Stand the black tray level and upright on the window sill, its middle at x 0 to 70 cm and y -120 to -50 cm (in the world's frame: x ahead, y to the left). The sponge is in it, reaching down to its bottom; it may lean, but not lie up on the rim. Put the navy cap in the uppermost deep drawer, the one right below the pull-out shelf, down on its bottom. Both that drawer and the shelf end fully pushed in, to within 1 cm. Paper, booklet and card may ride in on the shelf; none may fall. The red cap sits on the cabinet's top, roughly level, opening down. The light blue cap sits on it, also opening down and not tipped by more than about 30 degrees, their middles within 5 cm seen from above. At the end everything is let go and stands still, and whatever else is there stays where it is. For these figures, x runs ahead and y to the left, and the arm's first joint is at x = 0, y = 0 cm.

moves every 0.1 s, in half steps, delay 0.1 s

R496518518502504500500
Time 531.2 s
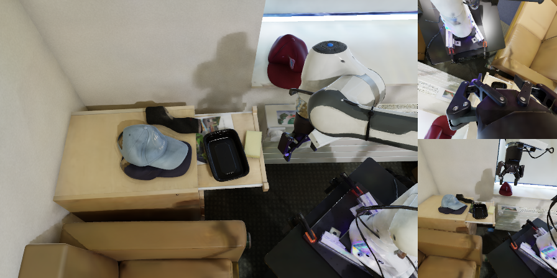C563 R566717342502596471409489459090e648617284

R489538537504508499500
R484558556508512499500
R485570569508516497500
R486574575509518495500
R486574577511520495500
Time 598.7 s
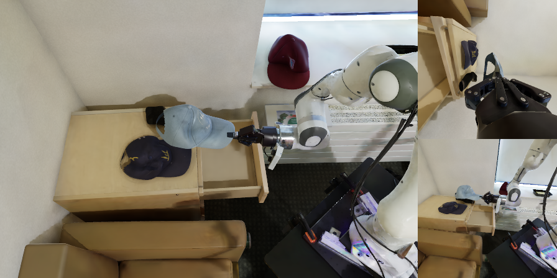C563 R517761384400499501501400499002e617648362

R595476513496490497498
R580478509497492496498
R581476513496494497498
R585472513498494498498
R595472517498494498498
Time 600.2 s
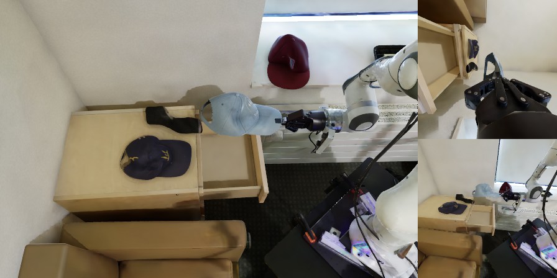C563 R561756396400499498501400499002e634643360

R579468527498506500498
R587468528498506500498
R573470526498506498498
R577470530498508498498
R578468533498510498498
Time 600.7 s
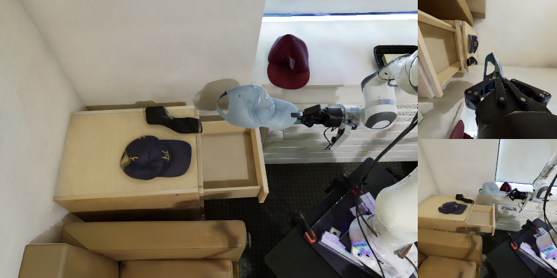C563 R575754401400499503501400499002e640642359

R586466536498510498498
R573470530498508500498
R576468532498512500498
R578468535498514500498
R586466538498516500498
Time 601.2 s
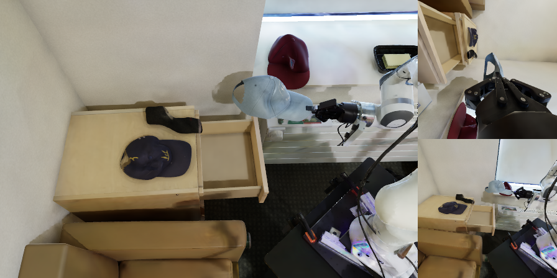C563 R589751407401498511501400499002e646641357

R572468532498512498498
R574466534498514500498
R576464536498516500498
R583462541498520500498
R570466536496518499498
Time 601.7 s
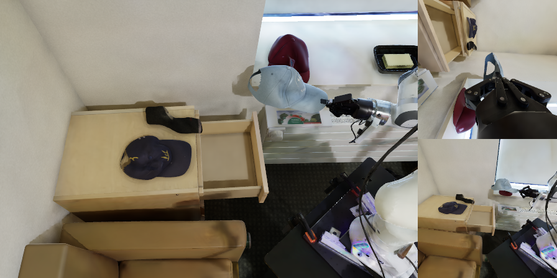C563 R602748413402498521501400499002e650640355

R573464540498520500498
R577462545498524500498
R584458552498526502498
R571462544498522502499
R575460544498524502499
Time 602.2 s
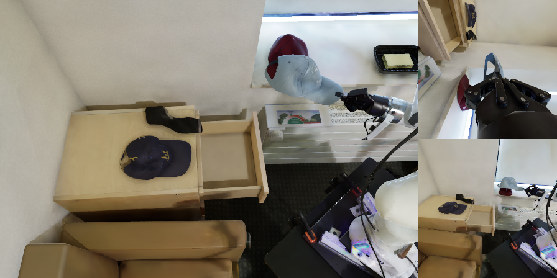C563 R616745419406499533501400499001e654638353

R577462547498526502498
R586460552498528502499
R571464542498522502499
R575464546498524500499
R576464550500526500499
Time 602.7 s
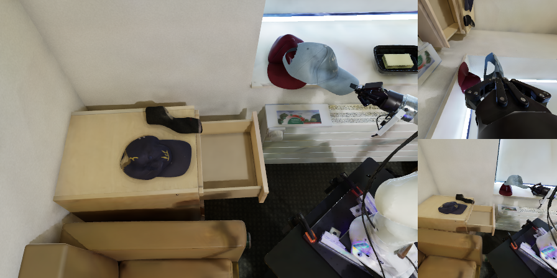C563 R629742426411498546501400499001e657637350

R583464558498530500499
R570470548498524500499
R567478557498530500499
R563486571496534497499
R560492579496538497499
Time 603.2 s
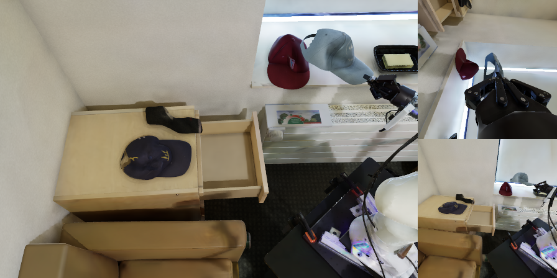C563 R641738435419497559502400497001e659636349

R547500587497540496499
R532508595497542496499
R516512591497538496499
R502522591497536496499
R496532590499536494499
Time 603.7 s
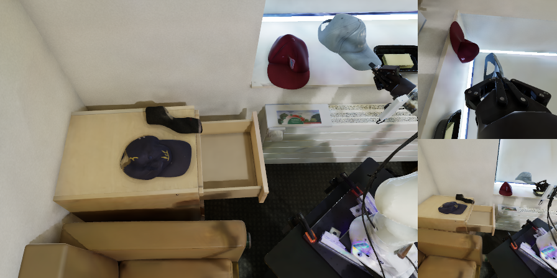C563 R649739450437497577501400497001e657637350

R496540592499536492499
R497560582499532492499
R498576574499528492499
R502582563499524492499
R506592547499518494499
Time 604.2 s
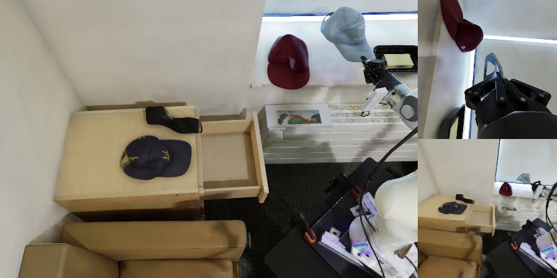C563 R647747463453498588499400497001e654641356

R507600535499512494499
R506592527499508494499
R507588521501506496499
R504576519
R504564517
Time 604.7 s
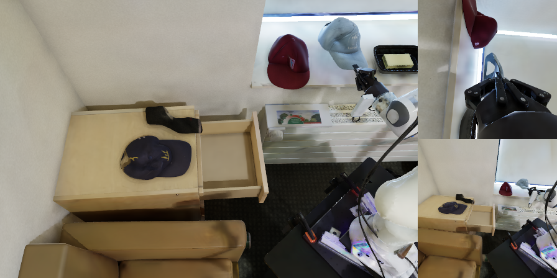C563 R647764467458500591497400499001e655652364

R504552515
R504540515
R504530513
R504524513
R506516513
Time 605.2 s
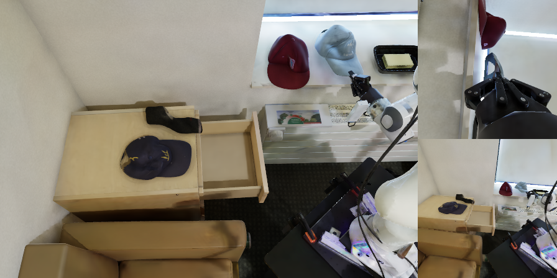C563 R647774467458500591497400499001e656661369

R507514511
R505512511
R505514509e495516509
R505514509
R505510509
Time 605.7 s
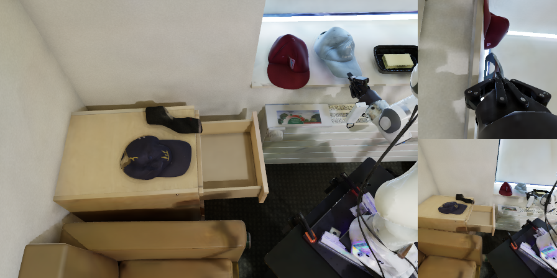C563 R647777468458500591497400499002e656664370

R505506509
R503500508
R503498508
R501498506501502496529
R499500504500500498529
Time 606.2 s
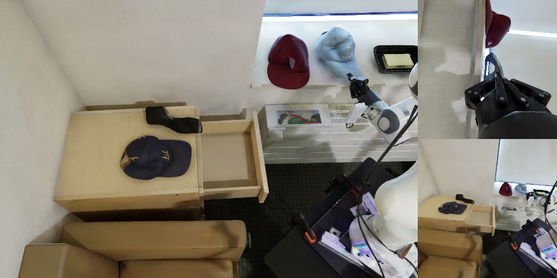C563 R648778468460499591497400498002e656666371

R498500500500500498526
R500502498498500498516
R503504496498500500506
R503504496
R501502496
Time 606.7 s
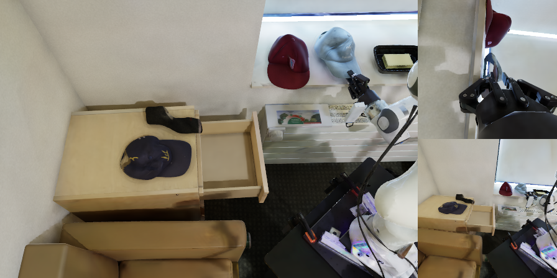C563 R648778469460499592496400497030e655666371

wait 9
R509498481
R519498460
R525498433500498500500
R528492411500494500500
R524488414500492500500
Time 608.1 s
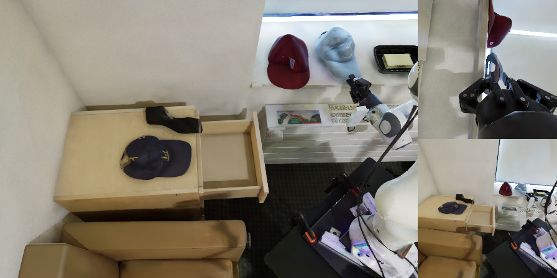C563 R650780464460501592496400499030e656665371

R492482422498480498500
R457478432496468497500
R446478448497468496500
R434478453496464497500
R424482450494462497500
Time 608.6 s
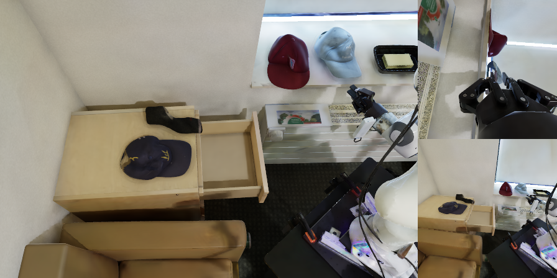C563 R647780451448504585496400502030e657663369

R429484454492464497500
R425486454492464497500
R420486453492464497500
R414488452493464495500
R436490463495474495500
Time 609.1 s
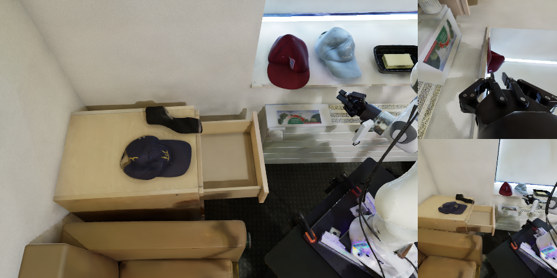C563 R633779443430508571494400505030e654660369

R436492465495476495500
R432494463493476493500
R421494459493474491500
R434494467495478493500
R428492468495478491500
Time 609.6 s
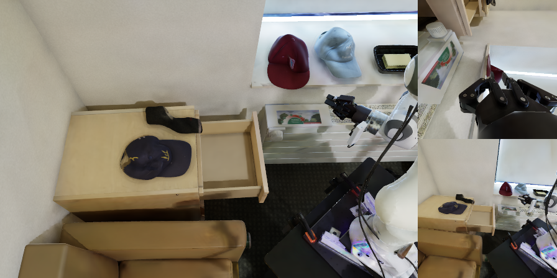C563 R619779436420510560491401506030e648658369

R424492466495478491500
R416492463495478491500
R430492468497482494500
R426492468499482494500
R422492467499480492500
